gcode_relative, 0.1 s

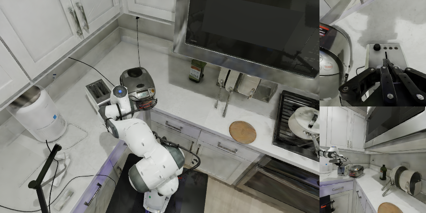R 326 376 193, 31 34 -89, -76 65 -2, 0. Camera -358 -96 1194, 60 16 -78, 25 -97 0

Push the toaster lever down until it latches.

G91 G1 X0.3 Y3.4 Z0.2 A0.1 B-0.4 C0.3 S0.0
